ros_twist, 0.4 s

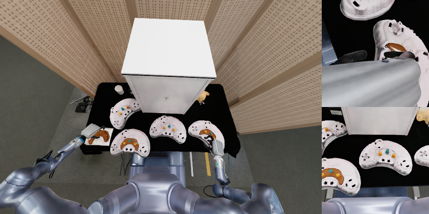R 256 -400 87, 39 50 -78, 89 -42 17, 34, tips 5 99 112, -7 129 139, -14 88 86, -30 82 72, -47 87 67. L 315 462 75, -16 -14 -98, 96 -27 -11, 61, tips -14 98 126, -7 146 141, 8 84 88, 24 83 75, 41 91 65. Camera 222 -24 901, 37 -1 -93, 0 -100 2

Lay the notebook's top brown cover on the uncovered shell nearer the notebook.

right_twist: {linear: {x: 0.000, y: 0.000, z: 0.000}, angular: {x: 0.00, y: 0.00, z: 0.00}}
right_gripper: {position: 0.039}
right_thumb: {thumb_x: 0.000, thumb_y: 0.000, thumb_z: 0.000}
right_index: {index_x: 0.000, index_y: 0.000, index_z: 0.000}
right_middle: {middle_x: 0.000, middle_y: 0.000, middle_z: 0.000}
right_ring: {ring_x: 0.000, ring_y: 0.000, ring_z: 0.000}
right_little: {little_x: 0.000, little_y: 0.000, little_z: 0.000}
left_twist: {linear: {x: 0.000, y: 0.000, z: -0.028}, angular: {x: 0.00, y: 0.00, z: 0.00}}
left_gripper: {position: 0.067}
left_thumb: {thumb_x: 0.000, thumb_y: 0.000, thumb_z: 0.000}
left_index: {index_x: 0.000, index_y: 0.000, index_z: 0.000}
left_middle: {middle_x: 0.000, middle_y: 0.000, middle_z: 0.000}
left_ring: {ring_x: 0.000, ring_y: 0.000, ring_z: 0.000}
left_little: {little_x: 0.000, little_y: 0.000, little_z: 0.000}
